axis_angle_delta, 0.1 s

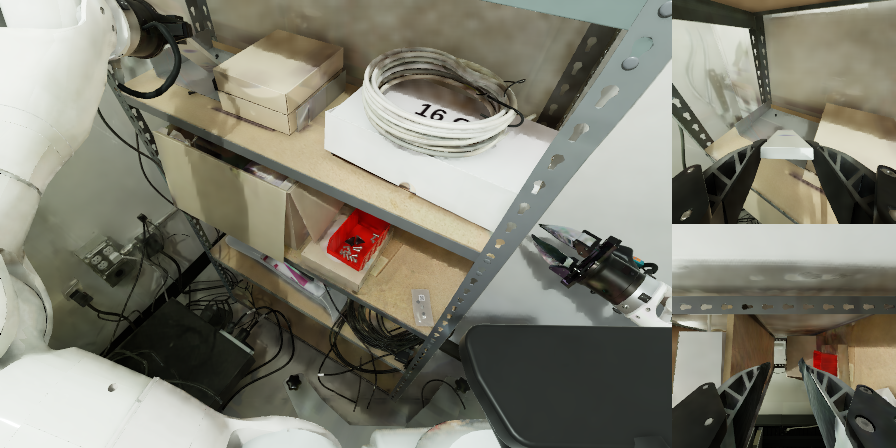R 403 -243 271, 75 67 0, 0 0 -100, 34. L 626 454 550, 90 -4 -43, -4 -100 1, 46. Camera 21 159 800, 61 1 -79, 1 -100 0

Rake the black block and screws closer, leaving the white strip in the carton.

right position: 0.0 0.0 0.0; rotation: 0.21 -0.76 0.62 0.1; gripper: 3.5
left position: -3.0 0.5 0.0; rotation: 0.04 0.48 -0.88 2.2; gripper: 0.2
